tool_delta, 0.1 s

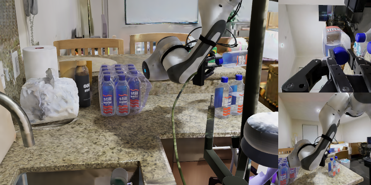R 327 293 1283, 89 0 45, 1 100 -1, 29. Camera 547, 0 32 95, 100 0 0

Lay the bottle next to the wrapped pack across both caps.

R499518496500501501471
